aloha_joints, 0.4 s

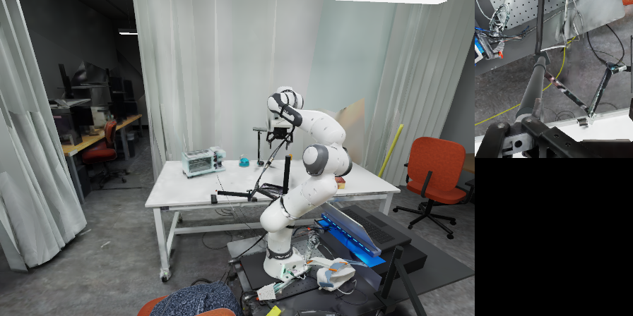R joints -57 -42 -33 -109 -20 72 23, 136 318 536, -4 -2 -100, -93 37 3, 88. Camera -458 -783 926, 28 90 -34, 95 -30 0
[-0.988, -0.737, -0.577, -1.899, -0.344, 1.254, 0.410, 1.00]

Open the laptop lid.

[-1.056, -0.655, -0.660, -1.756, -0.369, 1.169, 0.463, 1.00]
